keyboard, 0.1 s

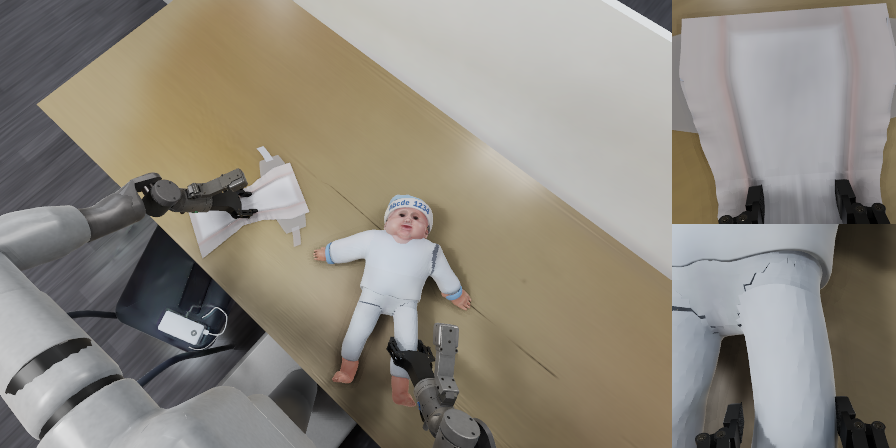R 166 846 -43, -11 83 55, 97 20 -10, 59. L -241 920 330, 59 77 24, 37 0 -93, 47. Camera 937, 0 96 28, 100 0 0

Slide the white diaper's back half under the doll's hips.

R> r6 w2 e1 x40 L> a2 s4 q1 x16
